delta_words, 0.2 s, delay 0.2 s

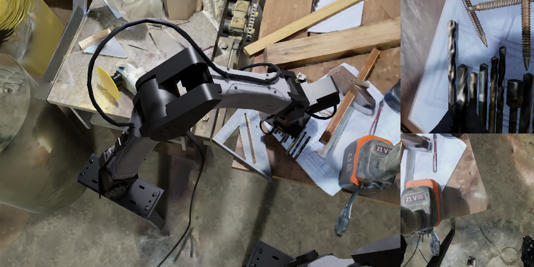R 480 499 139, 19 90 40, 89 2 -46, 94. L 215 777 346, 19 95 26, 81 0 -59, 8. Camera 801, 0 93 37, 100 0 0

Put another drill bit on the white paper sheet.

R right 0 L right 1 up 3 away 3 tipaway 1 close 8
